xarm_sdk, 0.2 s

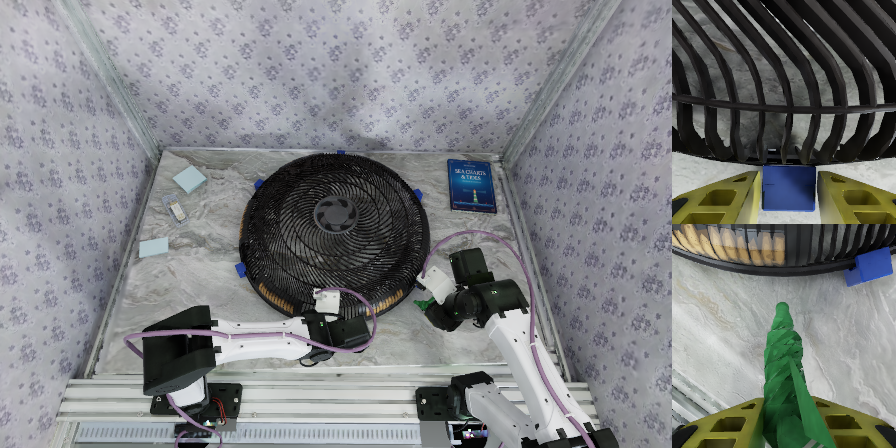R 182 -242 129, 21 19 -96, 67 -74 0, 18. L 166 10 43, 47 -4 -88, -3 -100 3, 27. Camera -92 4 968, 51 -1 -86, 2 -100 2
right.set_servo_cartesian([182.5, -242.0, 128.5, 179.8, -16.2, 42.5])
right.set_gripper_position(168)
left.set_servo_cartesian([166.1, 10.5, 43.0, 177.8, -27.9, -0.5])
left.set_gripper_position(246)

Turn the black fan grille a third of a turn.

right.set_servo_cartesian([182.3, -242.1, 128.3, 179.8, -16.2, 42.5])
right.set_gripper_position(0)
left.set_servo_cartesian([176.6, 15.3, 50.3, 175.1, -31.2, 14.6])
left.set_gripper_position(0)
